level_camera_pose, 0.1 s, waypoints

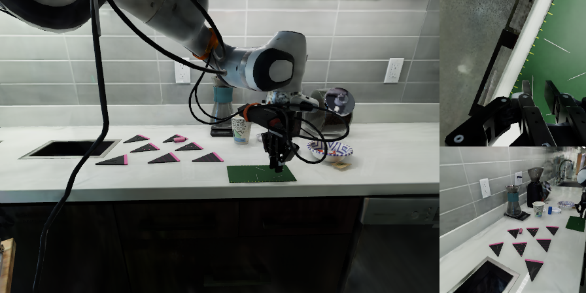R 163 310 609, -1 100 -1, -43 0 90, 22. Camera 351, 0 38 93, 100 0 0
R541578402499600499457500590022

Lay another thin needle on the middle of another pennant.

R543580403499600499454500589022
